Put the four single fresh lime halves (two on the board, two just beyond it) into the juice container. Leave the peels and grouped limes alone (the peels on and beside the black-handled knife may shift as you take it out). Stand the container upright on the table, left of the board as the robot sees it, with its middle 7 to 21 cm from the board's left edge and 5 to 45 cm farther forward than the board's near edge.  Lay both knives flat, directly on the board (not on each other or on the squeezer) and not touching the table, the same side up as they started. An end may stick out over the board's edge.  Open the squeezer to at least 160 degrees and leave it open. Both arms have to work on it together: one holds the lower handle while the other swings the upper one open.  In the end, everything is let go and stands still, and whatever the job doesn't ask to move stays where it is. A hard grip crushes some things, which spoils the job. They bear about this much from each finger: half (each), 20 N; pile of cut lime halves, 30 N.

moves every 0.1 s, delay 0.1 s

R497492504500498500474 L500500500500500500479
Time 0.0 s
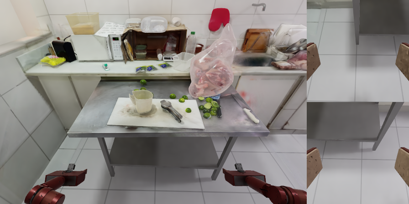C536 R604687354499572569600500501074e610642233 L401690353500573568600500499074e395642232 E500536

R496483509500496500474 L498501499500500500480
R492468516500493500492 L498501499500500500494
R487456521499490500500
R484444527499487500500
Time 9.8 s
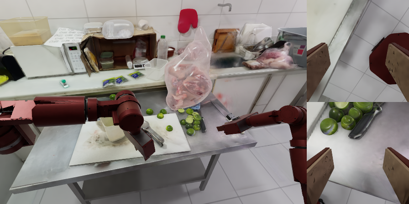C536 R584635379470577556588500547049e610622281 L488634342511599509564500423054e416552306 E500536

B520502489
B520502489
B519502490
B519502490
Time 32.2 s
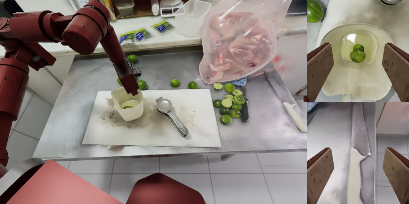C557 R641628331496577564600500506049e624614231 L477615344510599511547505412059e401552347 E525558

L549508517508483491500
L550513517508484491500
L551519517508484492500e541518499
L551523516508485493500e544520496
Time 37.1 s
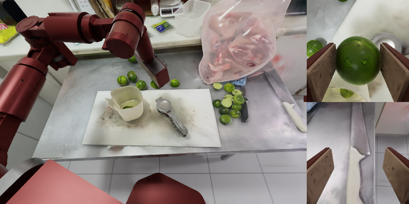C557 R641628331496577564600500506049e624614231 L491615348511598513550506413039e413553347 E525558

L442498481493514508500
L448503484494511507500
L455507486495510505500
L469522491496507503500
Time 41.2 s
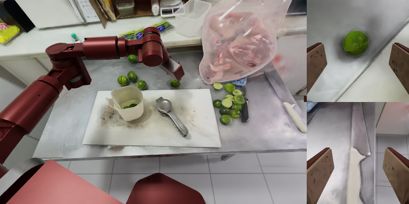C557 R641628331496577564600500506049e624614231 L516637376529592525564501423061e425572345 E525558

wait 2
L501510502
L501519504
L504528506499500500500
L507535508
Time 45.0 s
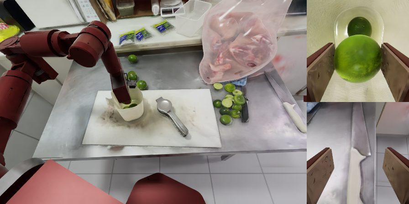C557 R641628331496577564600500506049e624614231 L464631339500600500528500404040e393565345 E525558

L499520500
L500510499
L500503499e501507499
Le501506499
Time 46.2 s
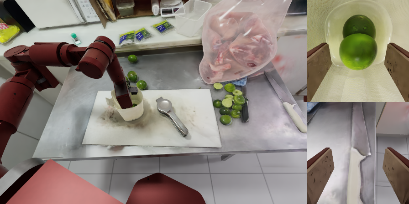C557 R641628331496577564600500506049e624614231 L464636339500600500528500404051e393570344 E525558

hold
L500493500
L500486500
L500473501
L500463501
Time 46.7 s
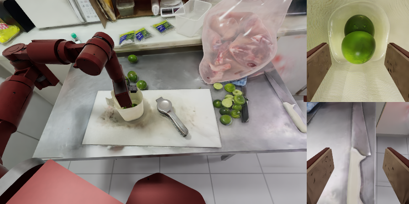C557 R641628331496577564600500506049e624614231 L463630339500600500528500404051e393567345 E525558

L499462507499500499495
L498465514498500499495
L497477522496500499491e497494500
L495489528494500498491e495500499
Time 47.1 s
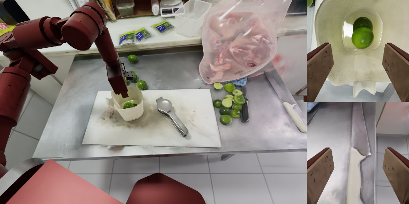C557 R641628331496577564600500506049e624614231 L463615345501600497527496404042e393561346 E525558

L496496523495500498494
L497500516497500499500
L498501508
hold
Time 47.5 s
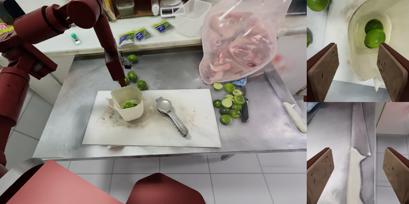C557 R641628331496577564600500506049e624614231 L461615353503600491527491404036e392561345 E525558

hold
hold
L499510501
L499519502499499500500
L499529500
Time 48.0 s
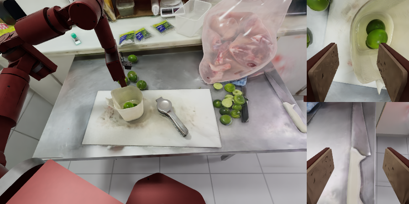C557 R641628331496577564600500506049e624614231 L461619353503600490527490404036e391563345 E525558

L499537499
L499529498
L500518498
L500509499500500500464
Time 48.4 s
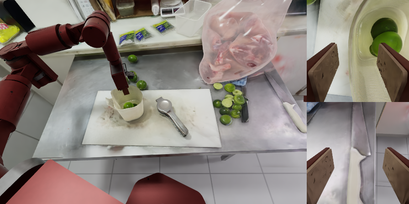C557 R641628331496577564600500506049e624614231 L461631353503599490528490405036e390568344 E525558

L500502500500500500464
L500500500500500500490
L500500500500500500495
L500500500500500500495
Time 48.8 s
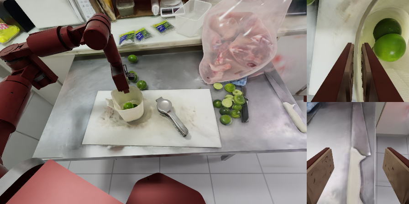C557 R641628331496577564600500506049e624614231 L461631352503599490527490404005e390568344 E525558

L500500500500500500495
L499493500
L498485500
L488484500
L478485500
L463492501
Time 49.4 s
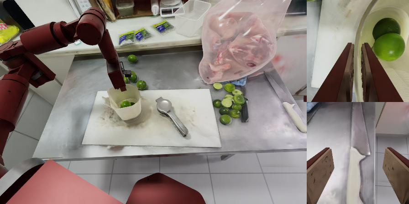C557 R641628331496577564600500506049e624614231 L456625352503599490528490404005e384567342 E525558

L452499501
L445501501
L444501501
L443501501
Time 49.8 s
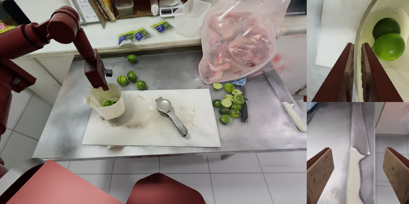C557 R641628331496577564600500506049e624614231 L434625353503599490527490404005e367566334 E525558

L443501500
L442501500
L443502501
L443501501
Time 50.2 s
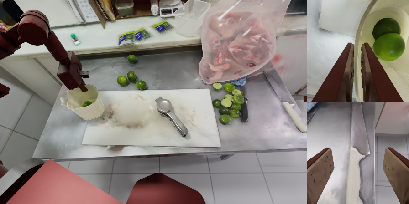C557 R641628331496577564600500506049e624614231 L409626353503599490527490404005e350565320 E525558

L443501500
L448502500
L453503500
L468510499
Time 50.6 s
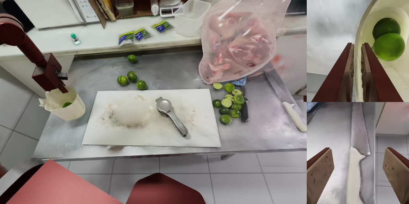C557 R641628331496577564600500506049e624614231 L387626353503599490527490404005e340563308 E525558

L482518499
L491517500
L497513500
L499507499
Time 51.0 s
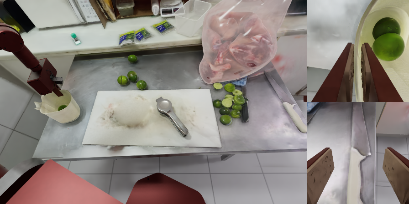C557 R641628331496577564600500506049e624614231 L382632353503599490528490404005e338562304 E525558

hold
hold
hold
L500500500500500500531
L500500500500500500531
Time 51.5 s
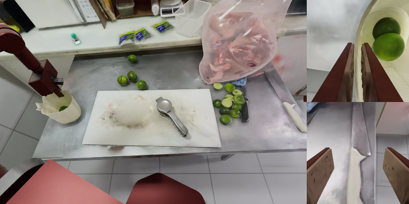C557 R641628331496577564600500506049e624614231 L382633353503599490528490404023e338562303 E525558

L500500500500500500512
hold
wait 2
R494501499501499500500 L500491500
R487501497502498501500 L500482500
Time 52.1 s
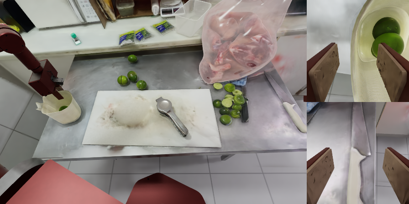C557 R640628331496577564600499507049e623616230 L382632353503599490528490404035e338562304 E525558

R476503494502497501500 L503469501
R467504492503497501500 L504458501500499500500
R460504490504496501500 L515467502500494500500
R457505489504495501500 L525479502501490500500
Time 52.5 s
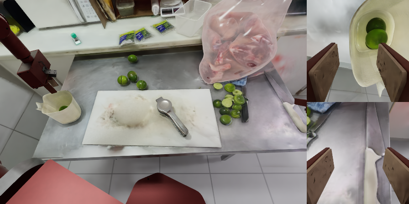C557 R627628328492573568599500512049e617621226 L384618353503599490533490406035e340562307 E525558

R456506489504495502500e474519486 L540491503502486500500
R456506489504495502500e473518485 L551501503502482500500
R455505489504495502500 L559504501502480501512
R456505489504495502500 L564504498502479501512
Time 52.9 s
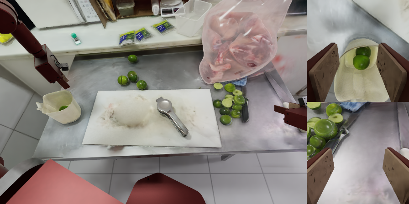C557 R608630323485569571598502519049e608629219 L405617354504600494558492419045e348564318 E525558

R456504489504495501500 L567504495502480500500
R457505489504495501500 L567505492502479501500
R457505489505495502500 L567505488502480501500
R456505489505495502500 L568504485502481500500
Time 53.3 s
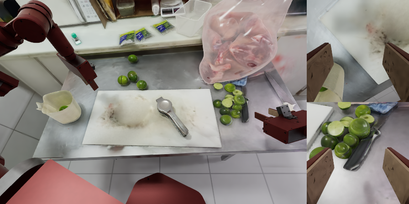C557 R589632318478563574596502527049e598634212 L434619351505600498582495443047e366564333 E525558

R456505489504495501500 L567504483502481501500
R456505489504495501500 L567504481502480501500
R456504489504495502500 L566503479502480500500
R456504489504495502500 L564504478502480501500
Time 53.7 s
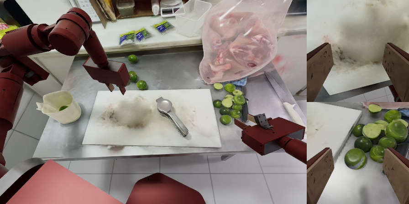C557 R570634314471557576594503534049e588638203 L463620343504600503596497473047e391564344 E525558

R456505489504495501500 L563504475502480501500e572502510
R456505488504495501500 L561504472502478501500e572502503
R457504489504495502500 L558505470502477501500
R457504489504495502500 L557505468502478501500
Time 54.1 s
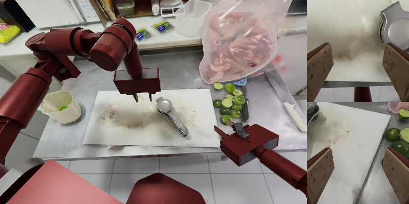C557 R551636309464552577591502541049e580639194 L489622331501600506600499509047e421563346 E525558

R457507488505495501500 L555504468502479501500
R457509487505495501500 L553504469502478501500
R463512487504495502500 L545504472502481500500
R469515487504495502500 L538503475502485500500
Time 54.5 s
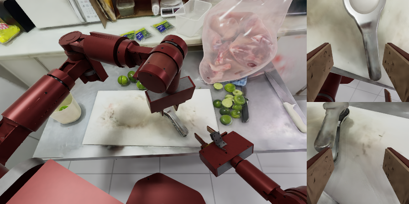C557 R533639304457545578588500548049e574640185 L511624318497600508591499541047e446561340 E525558

R479513490503496501500 L526502484501490501500
R487510493501497501500 L517501490501494501500
R494505496 L508500495501497500500
L501500499
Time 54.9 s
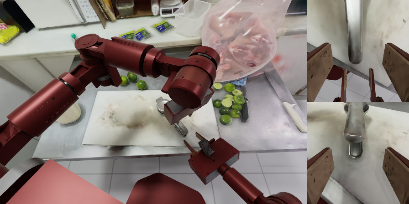C557 R526643301452542577585500552049e574640179 L519625313496599509586499551047e456561334 E525558

hold
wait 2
R497501504501500499495 L500505499496499498495
R494503507501500499495 L499511498493499497495
R490506512500499500494 L498522497490499495500
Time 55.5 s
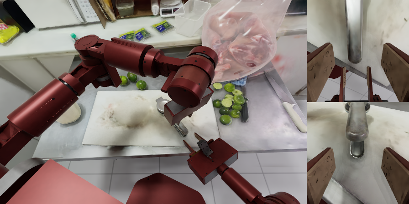C557 R525644301452542577585500553045e574640181 L519627313498600505585500552043e454564335 E525558

R488508518500499500495 L498530496488499493500
R489508517 L498530497492499495500
R491506514 L500528497497499498500
R493505510 L500521498
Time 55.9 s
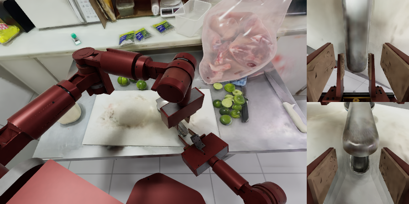C557 R520648308452542577585500553041e572640185 L519639312505600493585499553043e447573337 E525558

R495503507 L500515499
R498501503500500500495 L500507499500500500495
R500500501500500500495 L500501500499500500495
R500500500500500500490 L500500500500500500490
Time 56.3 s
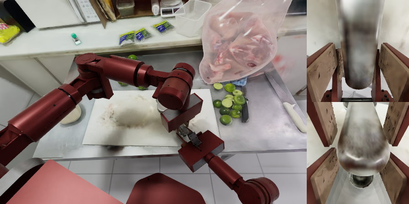C557 R519649310452542577585500553037e571639188 L518643312505600493585500553039e447576337 E525558

R500500500500500500490 L500500500500500500490
R500500500500500500490 L500500500500500500490
R500500500500500500490 L500500500500500500490
R500500500500500500490 L500500500500500500490
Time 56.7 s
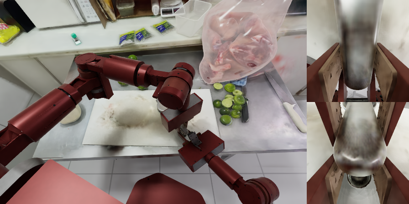C557 R519649310452542577585500553023e571639188 L518643312505600493585500553027e447576337 E525558

R500500500500500500490 L500500500500500500495
R500500500500500500495 L500500500500500500495
R500500500500500500495 L500500500500500500495
R500500500500500500495 L500497500500500500505
